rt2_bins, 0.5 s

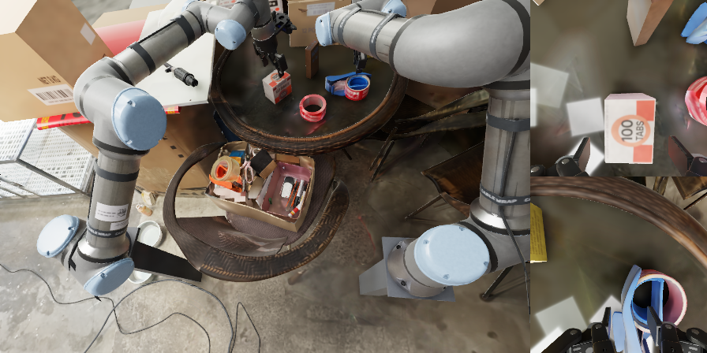R 697 -361 95, 0 -5 -100, -100 -7 0, 45. L 672 -53 124, 6 -6 -100, -71 -70 0, 88. Camera -122 -203 848, 43 18 -89, 8 -98 -16

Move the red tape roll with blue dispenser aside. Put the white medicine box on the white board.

0 128 127 124 128 127 129 123 127 127 124 128 128 129 0
